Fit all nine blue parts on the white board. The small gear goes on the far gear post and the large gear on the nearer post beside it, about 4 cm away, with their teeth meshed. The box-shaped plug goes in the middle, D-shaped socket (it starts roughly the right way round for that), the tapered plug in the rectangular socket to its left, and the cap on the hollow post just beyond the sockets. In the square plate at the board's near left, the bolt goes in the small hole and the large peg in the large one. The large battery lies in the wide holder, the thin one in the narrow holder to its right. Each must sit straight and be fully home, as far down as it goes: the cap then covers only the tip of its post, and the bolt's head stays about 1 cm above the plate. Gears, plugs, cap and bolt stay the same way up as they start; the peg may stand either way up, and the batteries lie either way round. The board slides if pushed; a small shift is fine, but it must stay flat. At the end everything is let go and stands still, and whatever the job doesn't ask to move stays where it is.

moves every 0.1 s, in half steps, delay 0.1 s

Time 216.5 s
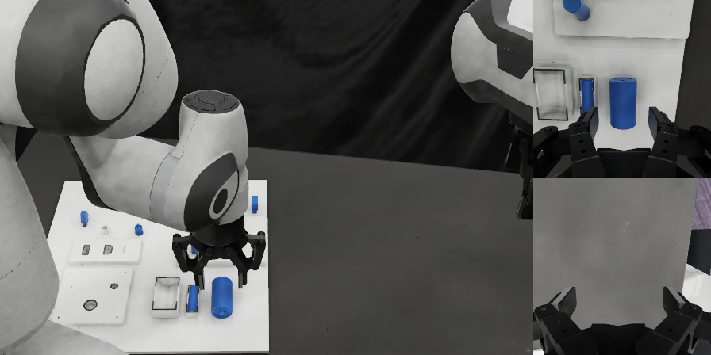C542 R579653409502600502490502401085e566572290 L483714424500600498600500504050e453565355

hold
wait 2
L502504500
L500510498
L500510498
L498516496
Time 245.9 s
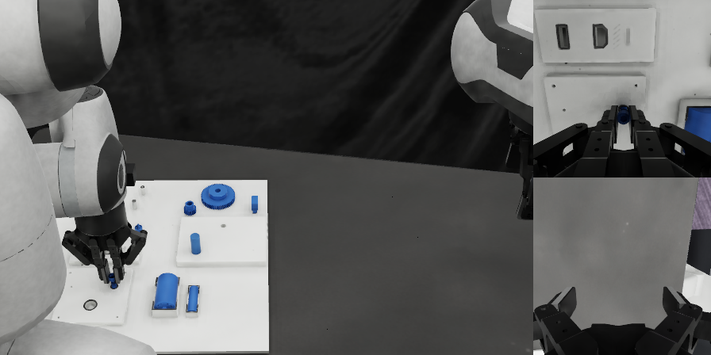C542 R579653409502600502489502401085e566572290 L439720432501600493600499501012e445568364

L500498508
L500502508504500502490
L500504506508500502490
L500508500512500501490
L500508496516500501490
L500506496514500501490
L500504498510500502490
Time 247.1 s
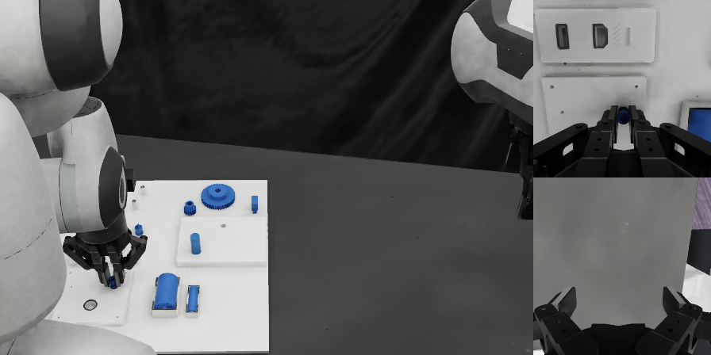C542 R579653409502600502489502401085e566572290 L439721432501600499600499501012e445568365

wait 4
L500500498
L500498500
L500498500504500502517
L500498500504500502517
L500498500504500502517
L500500496502500502510
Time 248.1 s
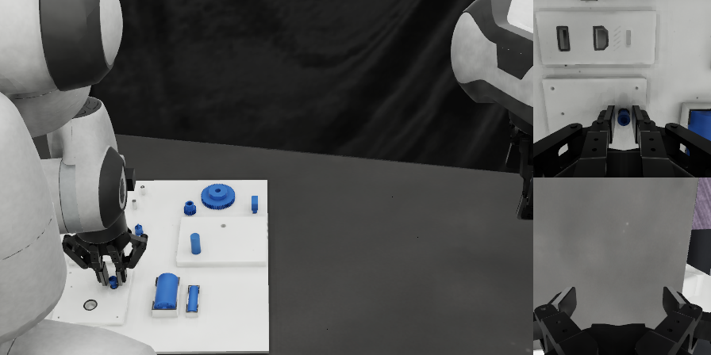C542 R579653409502600502489502401085e566572290 L439721432500600500600500501023e445568365

L502488494
L502474492
L502450494
L502426492
L526414503
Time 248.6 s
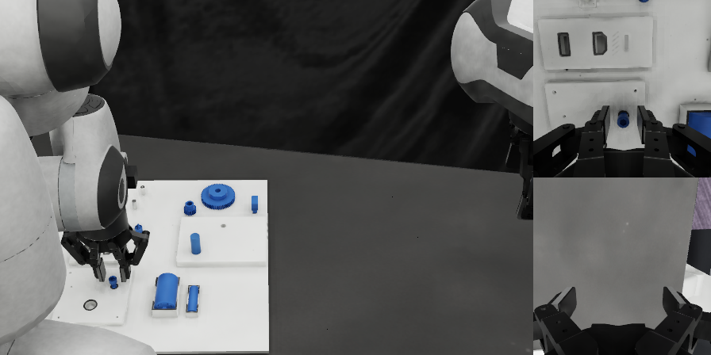C542 R579653409502600502489502401085e566572290 L439719433499600501600501499028e445567363

L549410514
L571434527498496498506
L586458534496498500506
L586482534494496500500
L584496536492496500500
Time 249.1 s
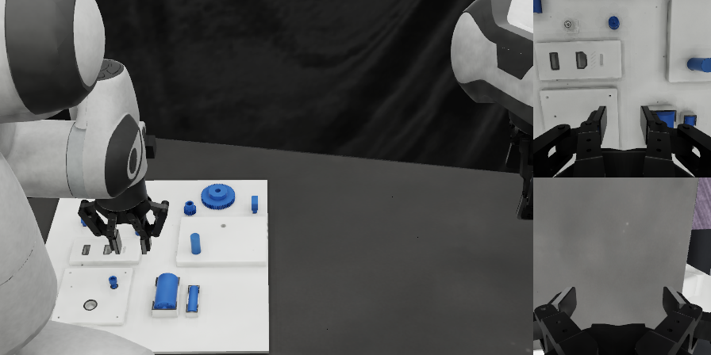C542 R579653409502600502489502401085e566572290 L449708438500600503600500498035e445565355

L578504538492494500500
L568508539492494500500
L547508528492494500500
L539506524492494500500
L533504518494492500500
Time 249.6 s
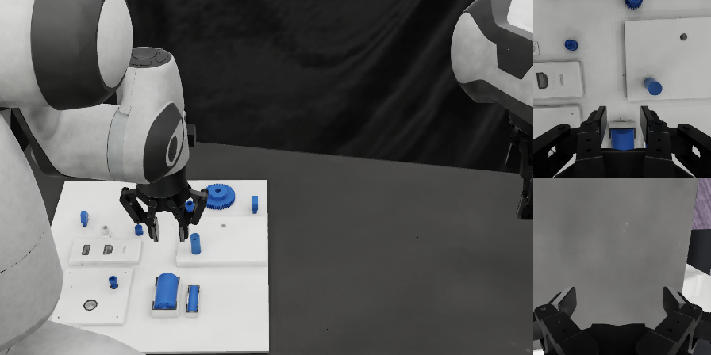C542 R579653409502600502489502401085e566572290 L462709445500600503600500497035e449566360

L531500519494492500500
L531498515494494500500
L527498513494494500500
L523498511494494500500
L520498509494494500500
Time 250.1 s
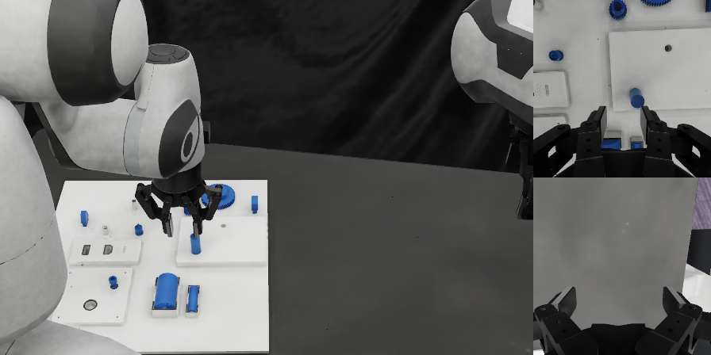C542 R579653409502600502489502401085e566572290 L467710448500600502600500497035e451568364

L520498509494494500500
L520496507494494500500
L518496505494492500500
L512496503494492500500
L508496500494494500500
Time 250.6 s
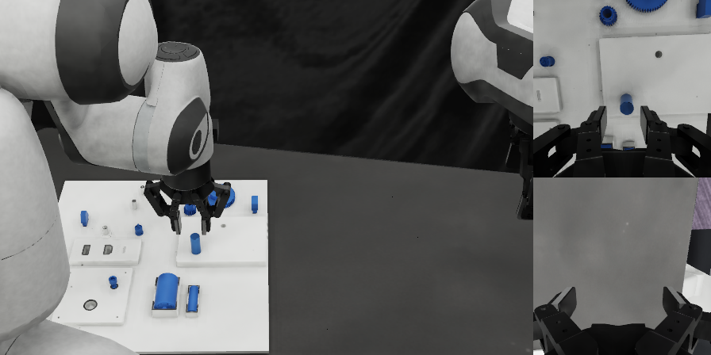C542 R579653409502600502489502401085e566572290 L470710449500600502600500498035e452568365

L504496500494494500500
L502494498494494500500
L502494498494494500500
L504494500496494500500
L502496500
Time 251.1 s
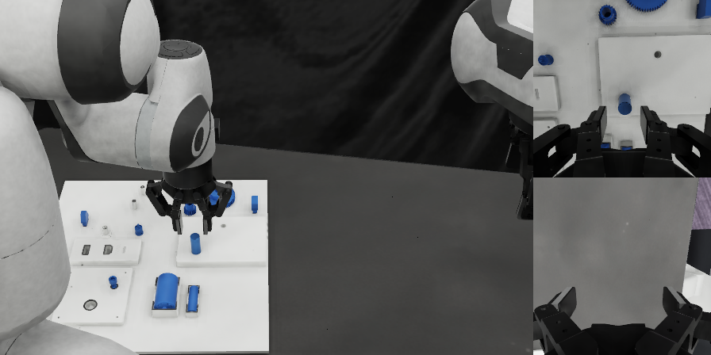C542 R579653409502600502489502401085e566572290 L471710449500600501600500499035e452568366

hold
hold
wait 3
L500506500
L500512500
L500512500
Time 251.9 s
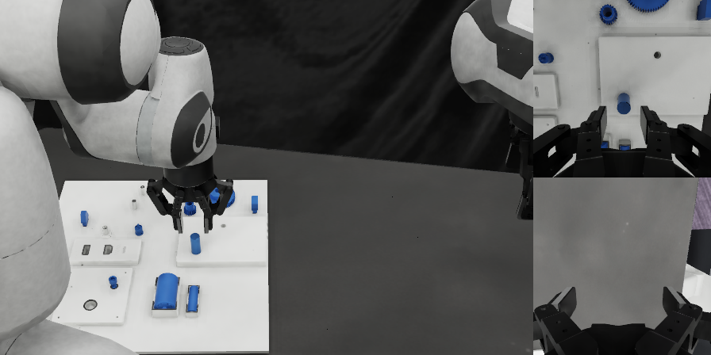C542 R579653409502600502489502401085e566572290 L471709449500600500600500501035e453568366

L502516500
L502518502
L502518504
L502520508
L500522510
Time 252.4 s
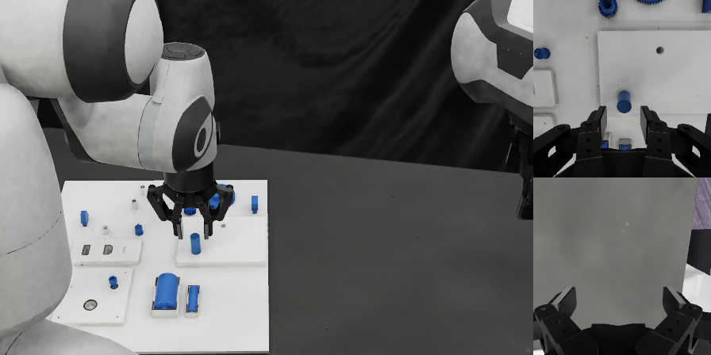C542 R579653409502600502489502401085e566572290 L471712448499600498600501501035e453569367

L500520510
L500520510
L503520512
L503518512
L503520512
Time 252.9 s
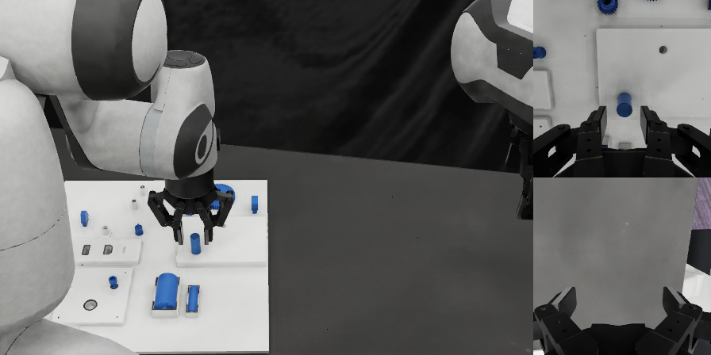C542 R579653409502600502489502401085e566572290 L471715448499600498600501502035e454570370

L501522512
L501520512
L500516510504502498500
L501510512504504498500
L501504512506504498500
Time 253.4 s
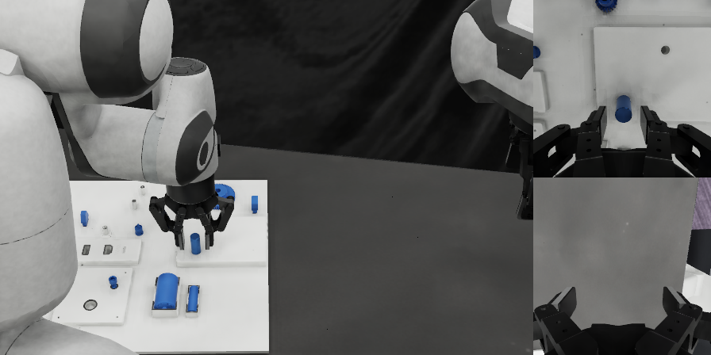C542 R579653409502600502489502401085e566572290 L471718448499600497600501502035e455571372

L499502512506504498500
L499502512506504498500
L496504508504504500500
L496504504
L496502500
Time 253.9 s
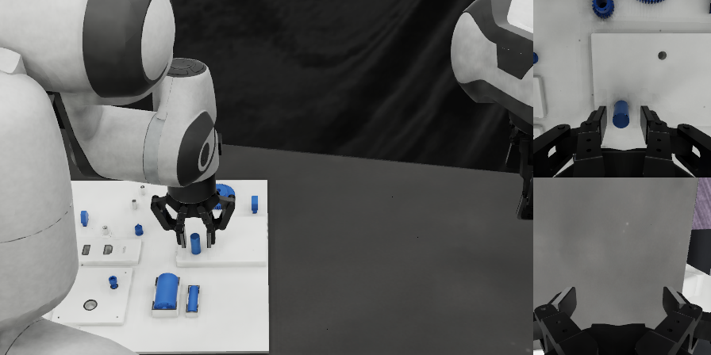C542 R579653409502600502489502401085e566572290 L472718449500600499600500501035e455571372

L496500500
L496500498
L496498498
hold
hold
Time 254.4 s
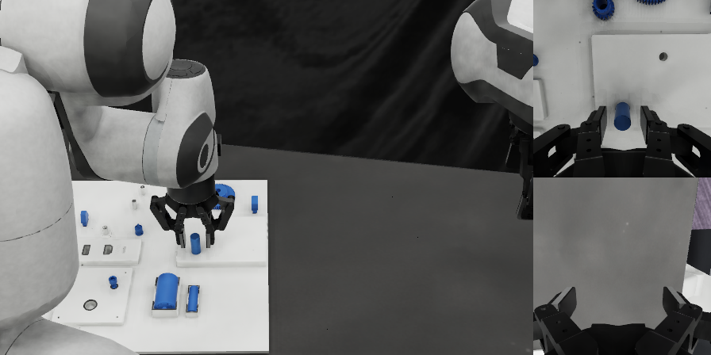C542 R579653409502600502489502401085e566572290 L471718450500600500600500501035e455572373

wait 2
L500500498500500500466
L500500500500500500466
L500500500500500500468
L500500500500500500477
L500500500500500500485
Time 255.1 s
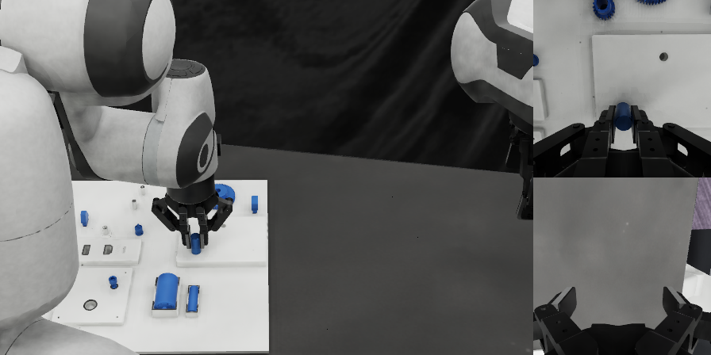C542 R579653409502600502489502401085e566572290 L471718450500600500600500501015e455572373

L500500500500500500485
L500496498500500500485
L500494498
L500488498
L500484498
L500478498
L500472498
L500460498
L500450498
L488436491
L475428481
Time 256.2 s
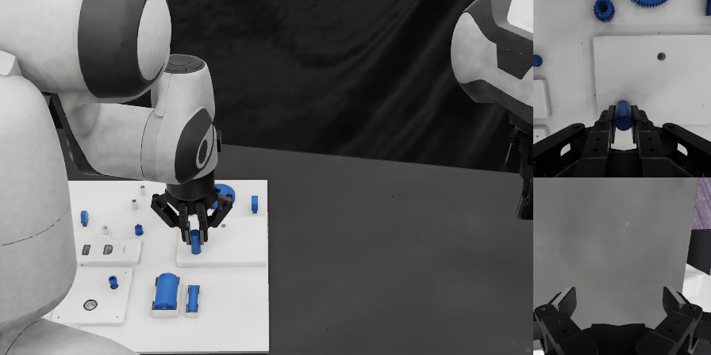C542 R579653409502600502489502401085e566572290 L471716450500600500600500500015e454570370

L450438462496498500490
L429454443
L429472437494500500490
L425482432494500498490
L425486430494500498490
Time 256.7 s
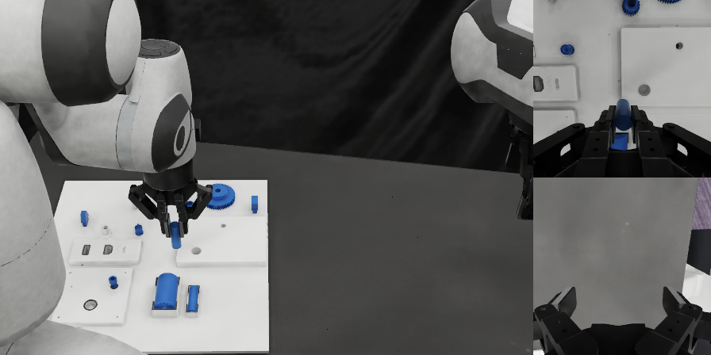C542 R579653409502600502489502401085e566572290 L463708446500600500600500501015e449567362

L425488432494500498490
L423486430
L423486430
L425486432496500498490
L427486431
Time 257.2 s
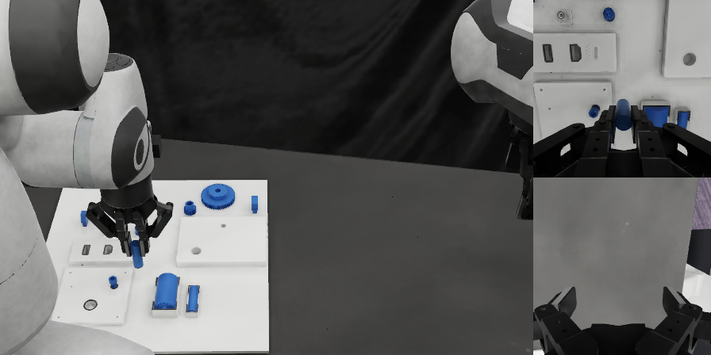C542 R579653409502600502489502401085e566572290 L448708435500600497600500501015e445565354

L431488435496500498490
L439488439
L458488454
L470498461496502496490
L478504469
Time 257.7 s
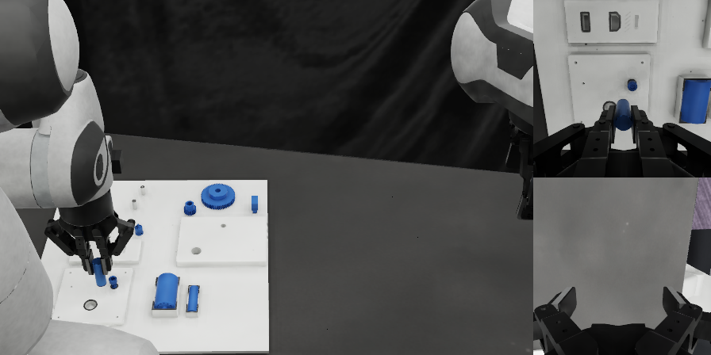C542 R579653409502600502489502401085e566572290 L435708426500600496600500501015e441564347

L481512471
L481514475
L483512481
L485514489
L490516494
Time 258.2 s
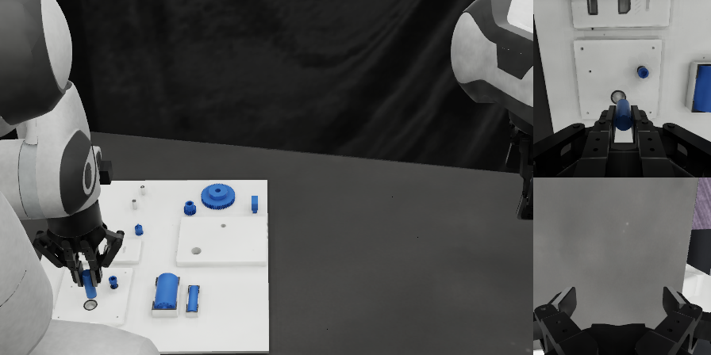C542 R579653409502600502489502401085e566572290 L433710422501600494600499500015e440564346

L492520496
L494524496
L494522496
L496516498
L496510500
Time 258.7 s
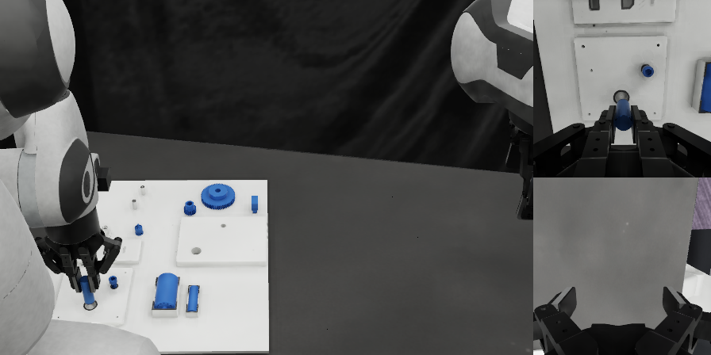C542 R579653409502600502489502401085e566572290 L432713422501600495600499499015e440564348

L498506500
L498504502
L498504502
hold
hold
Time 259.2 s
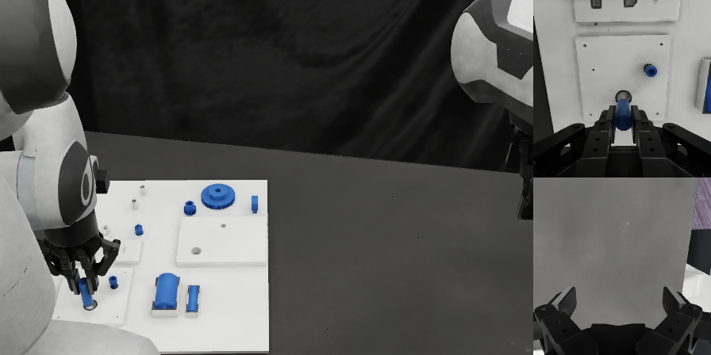C542 R579653409502600502489502401085e566572290 L431713421501600495600499500015e440564349

L504502502
L504500502
L504500502
hold
hold
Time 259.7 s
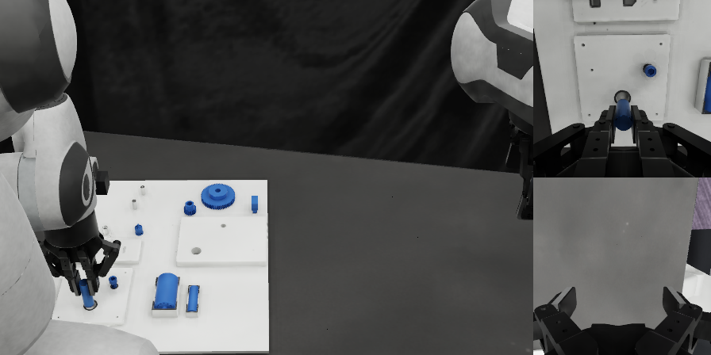C542 R579653409502600502489502401085e566572290 L432714421501600495600499500015e440564350

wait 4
L498504504498500500490
L498510504
L498514504
L500512504
L500510502
L500506502
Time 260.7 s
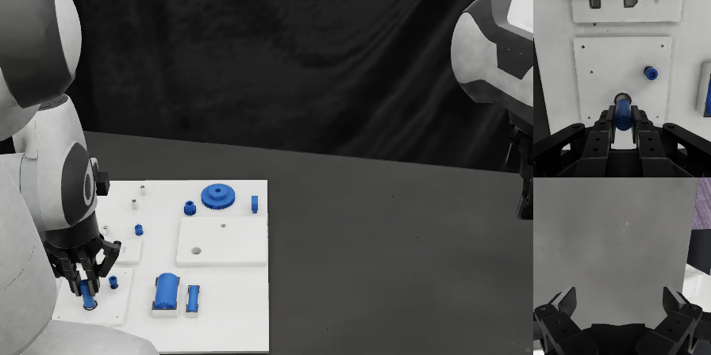C542 R579653409502600502489502401085e566572290 L431715422501600494600499500015e441565352

hold
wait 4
L502504500
L500506500
L500506500
L500506500
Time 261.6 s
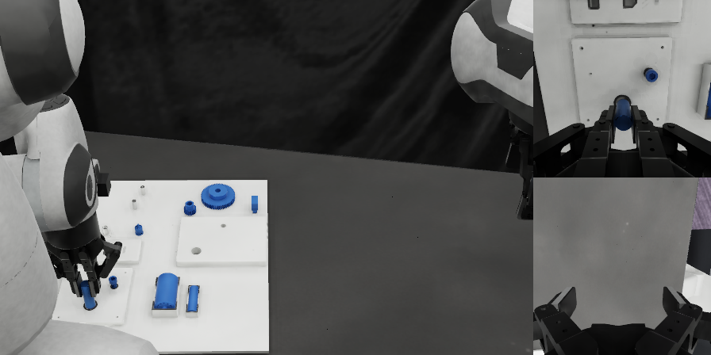C542 R579653409502600502489502401085e566572290 L432716422501600494600499500015e441565353

L500506500
L500506502
L498506502
L498506502
L500506502
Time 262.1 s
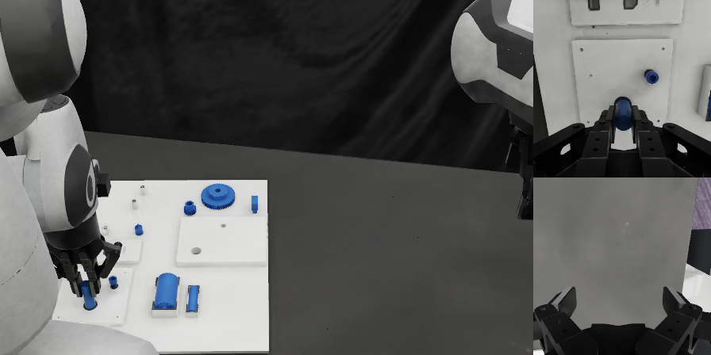C542 R579653409502600502489502401085e566572290 L431716423502600494600498500015e441565354

L500504502
L500502504
L500500504
L500500504
L498498506
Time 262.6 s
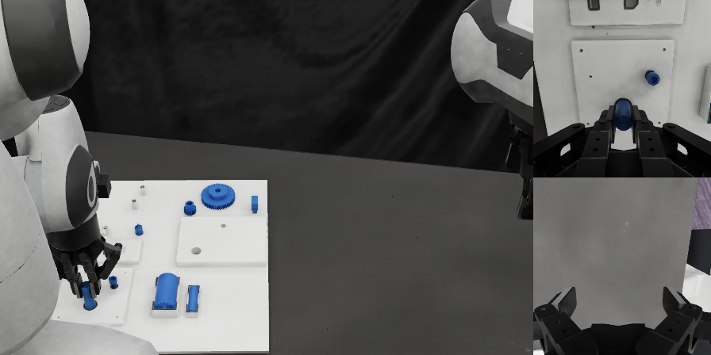C542 R579653409502600502489502401085e566572290 L431717423501600494600499500015e441565355

L498498508
L498502506504498502490
L500504504508498502490
L500506498512498503490
L502506494516498503490
L502504494514498503490
L502504496510500504490
L502504496506500502490
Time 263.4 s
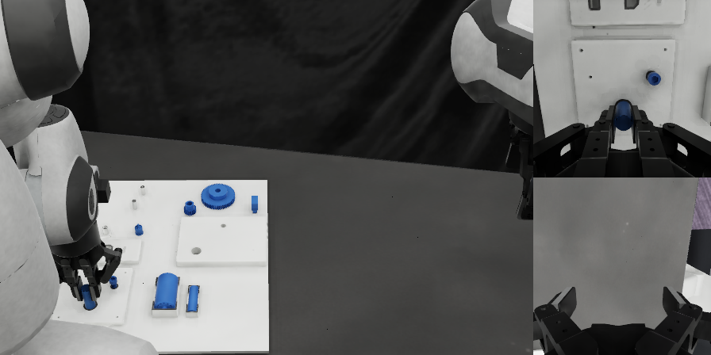C542 R579653409502600502489502401085e566572290 L431718422501600499600499500015e441565355

L500504498
L500504498
L500504498
L500504498
L500504498
L500504498
L500504498
L500500498
L500498500
L500498500502500502517
L500498500502500502517
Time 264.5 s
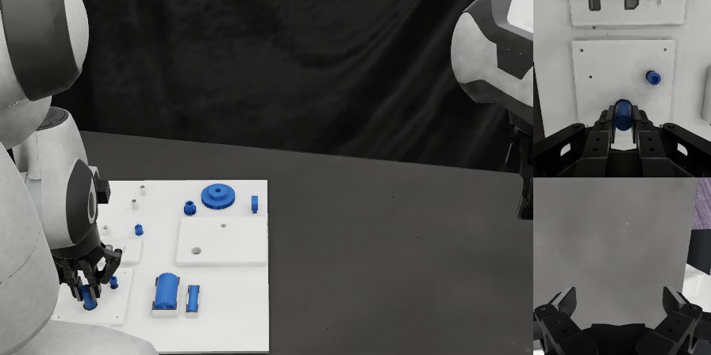C542 R579653409502600502489502401085e566572290 L431718422501600500600499500015e441565355

L500498500502500502517
L500498498502500502510
L500486496
L500472496
L500446498
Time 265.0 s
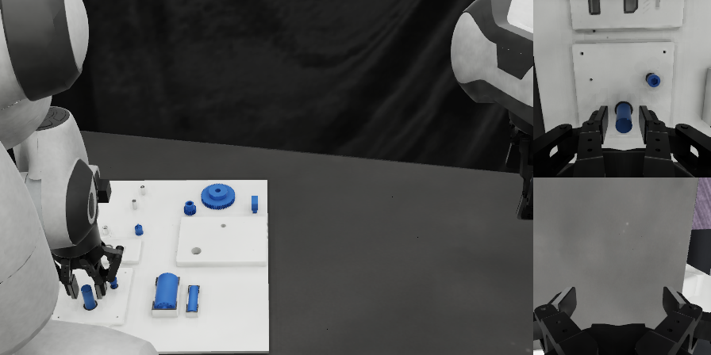C542 R579653409502600502489502401085e566572290 L431718423500600501600500499032e441565354

L498422498
L491422524
L484430551
L481448561
L477472571494496500500
